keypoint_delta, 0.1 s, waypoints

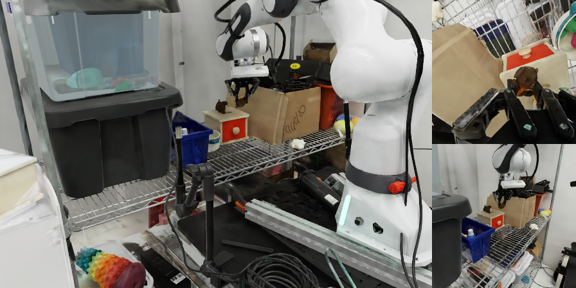R 99 390 1468, -1 97 24, -99 2 -13, 35. Camera 569, 0 37 93, 100 1 0

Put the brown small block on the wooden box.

R498517543457499504527497510
